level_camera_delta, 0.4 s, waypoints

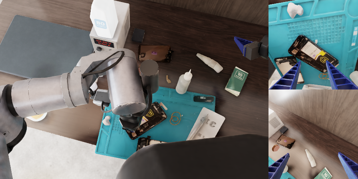R 309 534 342, -32 60 73, 93 5 37, 103. L 13 720 165, 7 100 -1, 30 -1 95, 55. Camera 777, 0 94 33, 100 0 0

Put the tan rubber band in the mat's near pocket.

L609513505502519508501
